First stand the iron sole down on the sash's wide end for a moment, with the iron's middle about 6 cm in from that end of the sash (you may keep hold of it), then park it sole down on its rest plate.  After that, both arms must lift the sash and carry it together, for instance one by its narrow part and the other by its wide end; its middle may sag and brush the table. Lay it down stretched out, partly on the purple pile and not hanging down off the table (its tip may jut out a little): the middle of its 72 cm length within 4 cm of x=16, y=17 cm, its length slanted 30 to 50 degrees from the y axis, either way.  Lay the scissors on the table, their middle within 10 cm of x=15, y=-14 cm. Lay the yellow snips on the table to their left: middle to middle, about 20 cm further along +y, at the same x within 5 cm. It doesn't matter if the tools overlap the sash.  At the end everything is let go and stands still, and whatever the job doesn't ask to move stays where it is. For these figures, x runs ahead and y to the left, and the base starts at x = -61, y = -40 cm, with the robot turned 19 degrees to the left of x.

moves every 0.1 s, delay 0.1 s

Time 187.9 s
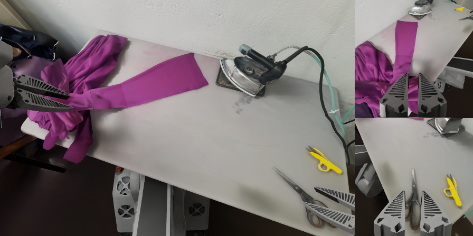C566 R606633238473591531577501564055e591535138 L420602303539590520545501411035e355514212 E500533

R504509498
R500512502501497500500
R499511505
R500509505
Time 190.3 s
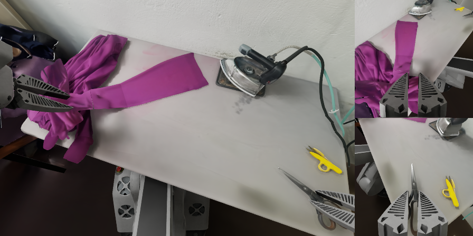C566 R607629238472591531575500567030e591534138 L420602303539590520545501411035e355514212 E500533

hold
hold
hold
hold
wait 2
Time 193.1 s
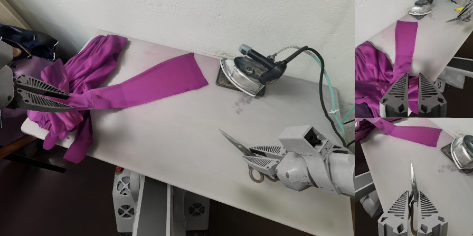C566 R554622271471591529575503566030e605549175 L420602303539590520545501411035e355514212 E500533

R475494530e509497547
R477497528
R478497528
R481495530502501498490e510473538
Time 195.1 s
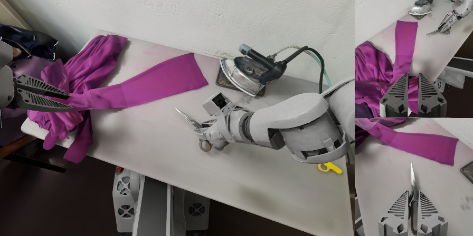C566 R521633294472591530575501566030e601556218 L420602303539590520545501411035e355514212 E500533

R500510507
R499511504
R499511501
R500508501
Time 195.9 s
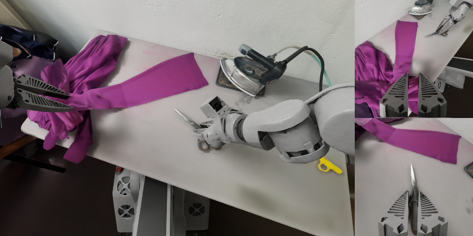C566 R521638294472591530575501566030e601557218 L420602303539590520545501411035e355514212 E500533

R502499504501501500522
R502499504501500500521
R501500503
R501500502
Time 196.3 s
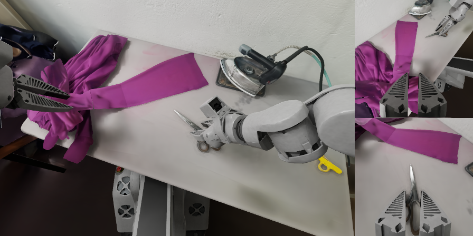C566 R521638295472591531575501566050e601556218 L420602303539590520545501411035e355514212 E500533

hold
hold
R502495499
R503490498
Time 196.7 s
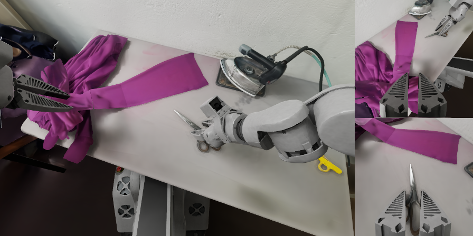C566 R522638295472591531575501566050e602555218 L420602303539590520545501411035e355514212 E500533

R504480496
R505472495
R506476496
R505483497
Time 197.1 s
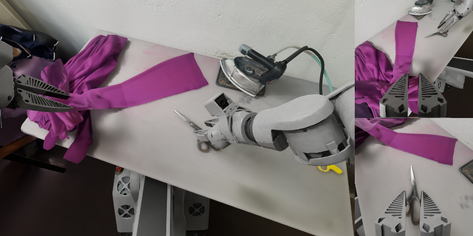C566 R523629293472591531575501566050e604550217 L420602303539590520545501411035e355514212 E500533

R502492498e501499499
R501497500e498504500
R500503495
R501501498
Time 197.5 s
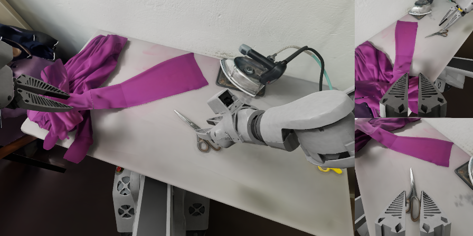C566 R524627293472591532575500566050e605548217 L420602303539590520545501411035e355514212 E500533

hold
hold
hold
hold
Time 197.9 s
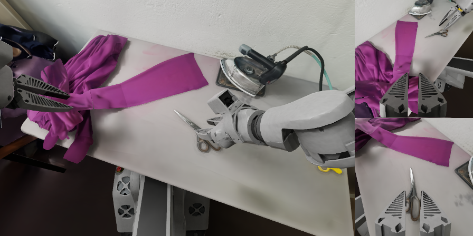C566 R524627293472591531575500566050e605548217 L420602303539590520545501411035e355514212 E500533

hold
R504499498
R509498497
R519496496
R526494494e509478476
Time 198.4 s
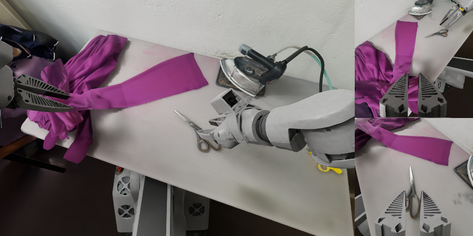C566 R527625293471590532575501566050e607545213 L420602303539590520545501411035e355514212 E500533

R532498488e501504470
R536508475495499499500
R539513470494499500500e493532463
R535515471494500501500
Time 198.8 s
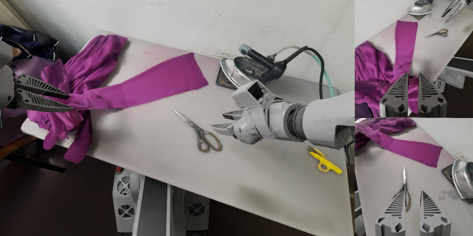C566 R541620293472590534574497567050e608545204 L420602303539590520545501411035e355514212 E500533

R529512476496500501500
R529509481
R529509482497499501500e502492469
R528508484e502489470
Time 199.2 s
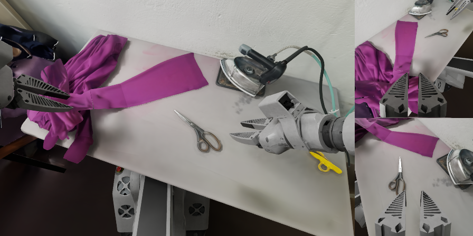C566 R555621288472590532574499568050e607548191 L420602303539590520545501411035e355514212 E500533

R530510484498498500500
R530508485
R530506487
R530505489499499501500
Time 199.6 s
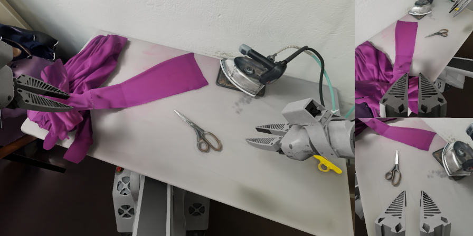C566 R568623284472591530573499569050e607545182 L420602303539590520545501411035e355514212 E500533

R531505490
R532504490500498500500
R532504490
R532503491
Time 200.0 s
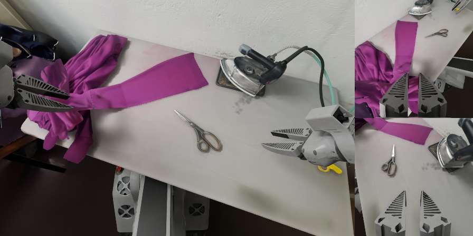C566 R581624281471591530572500570050e607543175 L420602303539590520545501411035e355514212 E500533

R533503492500498501500
R533502492
R533502492
R533502492501498499500
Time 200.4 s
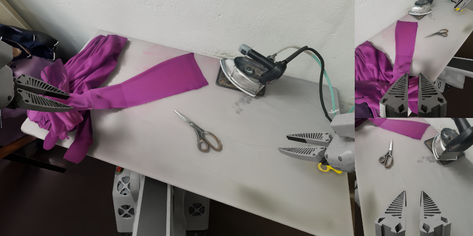C566 R594625278470591529571501571050e607542172 L420602303539590520545501411035e355514212 E500533

R533502492
R533502492
R534501493500498500500e504490503
R534501493e505488505
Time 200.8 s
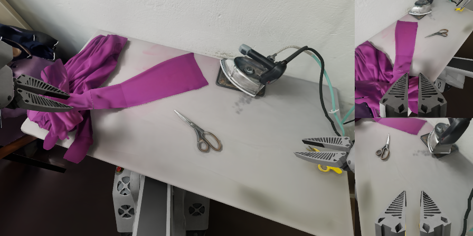C566 R608625275470591529570500572050e607541171 L420602303539590520545501411035e355514212 E500533

R532503491
R531503492
R530502494500498500500
R525504495e504492510
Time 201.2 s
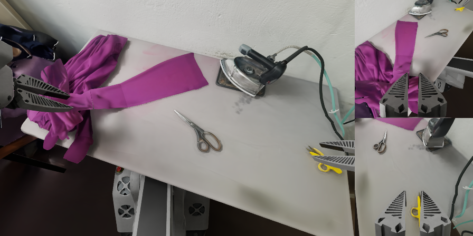C566 R621626272469591528569501572050e608538173 L420602303539590520545501411035e355514212 E500533

R519503498e504490509
R514506498500498499500
R510507499
R506508500
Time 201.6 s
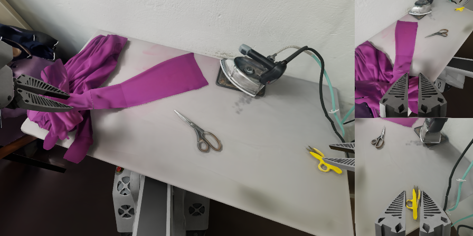C566 R629628271470591528568500573050e609536176 L420602303539590520545501411035e355514212 E500533

R505506502
R504505502
R502503502e502494506
R500503503e502494506
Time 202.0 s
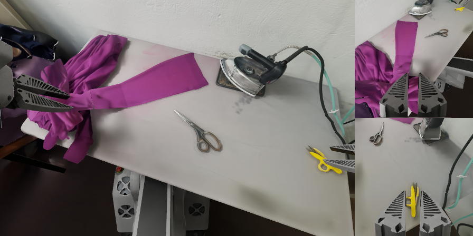C566 R631630271470591529569500573050e609536178 L420602303539590520545501411035e355514212 E500533

R501506500
R501506500
R500506501
R499503502
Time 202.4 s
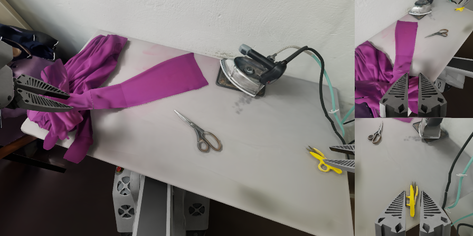C566 R632632271470591528568500573050e609535179 L420602303539590520545501411035e355514212 E500533

R498501502
R497500502
R497501502
R497501502
R497501502
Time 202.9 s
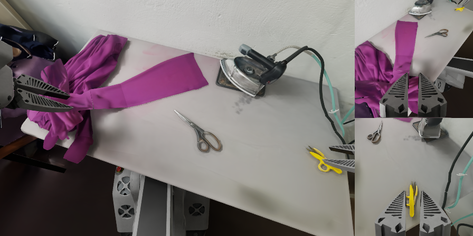C566 R632632271470591528568500573050e609535179 L420602303539590520545501411035e355514212 E500533

R498500501
hold
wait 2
R497503503500499500500
R495506505
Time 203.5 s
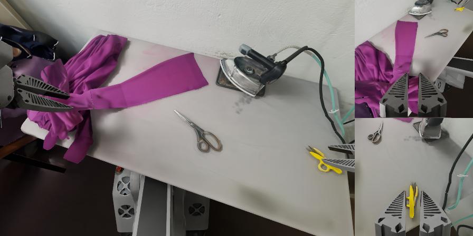C566 R631633272469591528567500574050e610535180 L420602303539590520545501411035e355514212 E500533

R494509508500498500500
R493512509
R496509508
R499507504
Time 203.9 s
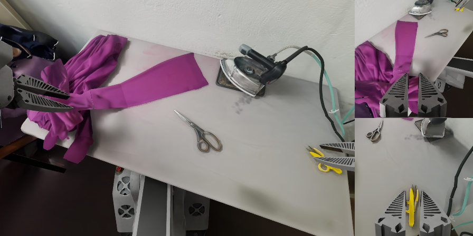C566 R628637274469591527566500575050e610536182 L420602303539590520545501411035e355514212 E500533

R501505501
R501503501
R501502501
hold
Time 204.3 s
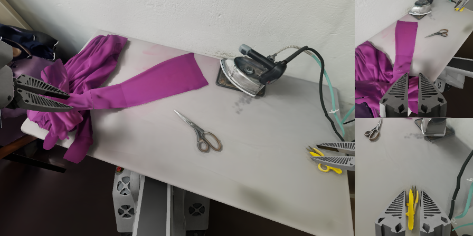C566 R628639275469591527566500575050e610536183 L420602303539590520545501411035e355514212 E500533

hold
Re499505501
R501500500500500500460e499505501
R501499500500500501460
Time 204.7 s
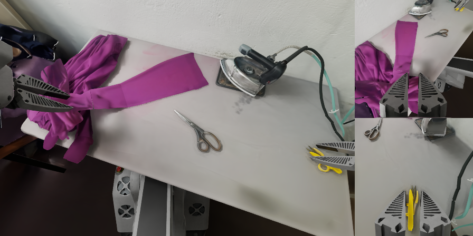C566 R628638275469591528566500575033e610537183 L420602303539590520545501411035e355514212 E500533

R501501498499500500467
R501502498500500500474
R500502498500500500474
R500501498500500500474
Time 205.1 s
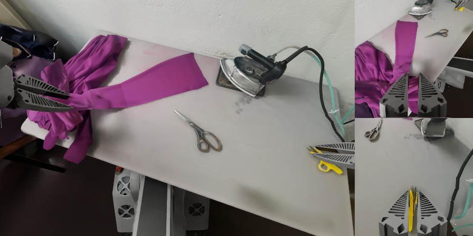C566 R628638275468591528566500575026e609537183 L420602303539590520545501411035e355514212 E500533

R500497498
R500492498
R500483499
R500477499
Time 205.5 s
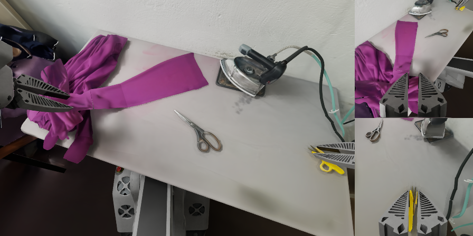C566 R628635275469591528566499575026e609537182 L420602303539590520545501411035e355514212 E500533

R500481498
R500487497
R500494498
R500498499
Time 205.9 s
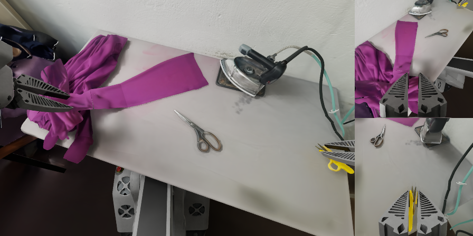C566 R628629275468591528566500575026e610536181 L420602303539590520545501411035e355514212 E500533

hold
hold
R496497501
R491494503
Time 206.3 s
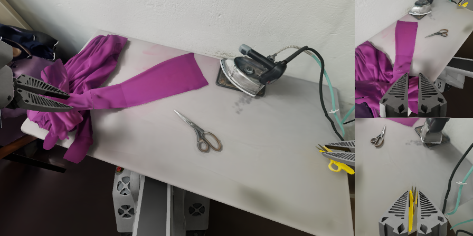C566 R628629275469591528566500575026e610536180 L420602303539590520545501411035e355514212 E500533

R479489506
R472487507500499500490
R467487508
R467488508
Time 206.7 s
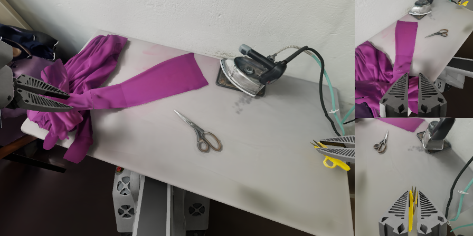C566 R618623278468591528565500576026e609535178 L420602303539590520545501411035e355514212 E500533

R478493505
R477496505e501492499
R470496509e502491500
R475500503
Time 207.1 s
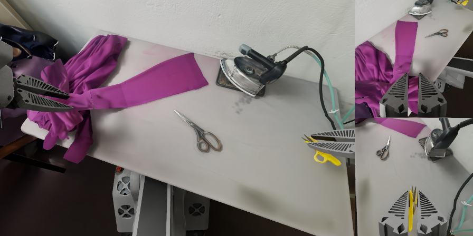C566 R607621281469591528565499576026e610533177 L420602303539590520545501411035e355514212 E500533

R474500505
R469499509500499500490
R474499508
R474499508
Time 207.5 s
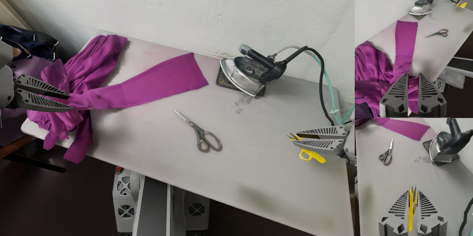C566 R597621282468591527564500576026e610532177 L420602303539590520545501411035e355514212 E500533

R468499511
R473498509
R474499508
R468500510
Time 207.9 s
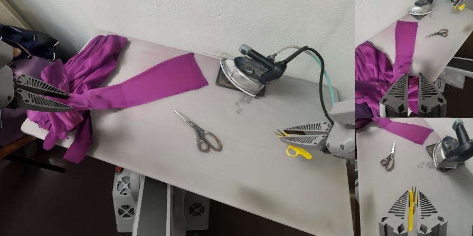C566 R587620285469591528565499576026e610532180 L420602303539590520545501411035e355514212 E500533

R473500507
R473500507
R468501509
R473500507e500507513
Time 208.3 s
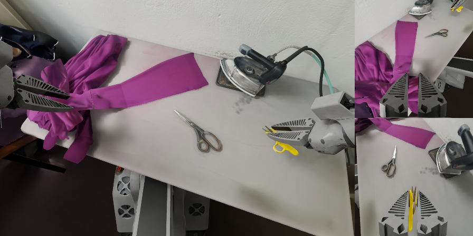C566 R576620288468591528565499576026e610532184 L420602303539590520545501411035e355514212 E500533

R474500507e500507514
R469496513
R474497509
R474499508500498500490
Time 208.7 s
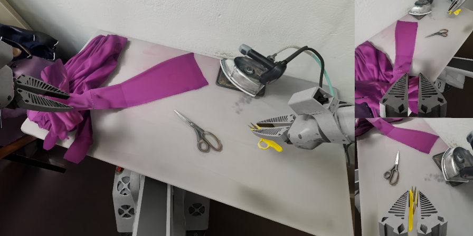C566 R566620291468591527565499576026e610533190 L420602303539590520545501411035e355514212 E500533

R468501509
R474500507
R475500507
R469500509
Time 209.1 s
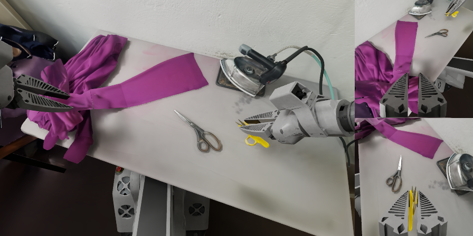C566 R555621294468591527564500577026e610533196 L420602303539590520545501411035e355514212 E500533

R475500507
R476488519503499499490
R469490520
R472485523504499500490e498515530
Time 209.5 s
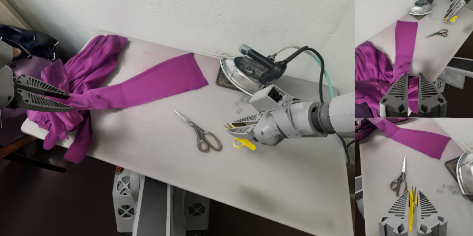C566 R546625291468592523564503577026e609536203 L420602303539590520545501411035e355514212 E500533

R466481529505499500490e496517539
R459481530505499500490e490530546
R463480528505499500490e488529542
R455480529505498500490e480537549
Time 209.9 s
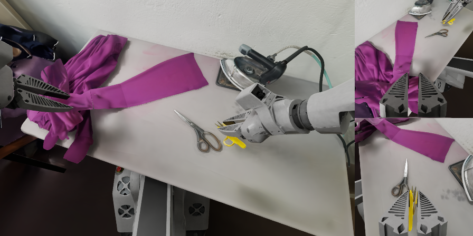C566 R538626294468592523565503576026e607543212 L420602303539590520545501411035e355514212 E500533

R450480529504498501490e476534553
R461480525504498501490e482519540
R469482525505498501490
R470493517
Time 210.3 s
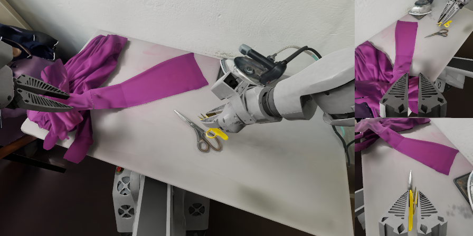C566 R524622301468591526563500578026e600552226 L420602303539590520545501411035e355514211 E500533

R474495511e492496525
R476491517e489496526
R470492519
R474493515
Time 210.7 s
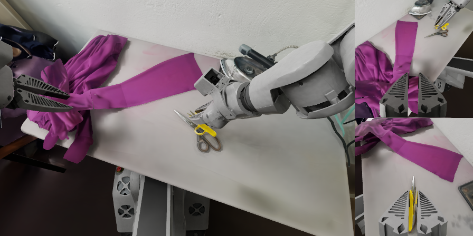C566 R512622304468591526563500578026e595553235 L420602303539590520545501411035e355514211 E500533

R473496511e486497524
R469498510e484495527
R474491516
R473492516
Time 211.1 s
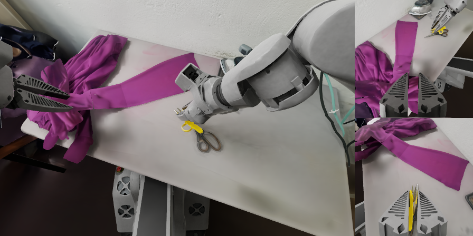C566 R502621307468591526562500578026e589554244 L420602303539590520545501411035e355514211 E500533

R467498512
R472497510e488490521
R471497511e489486521
R469495518
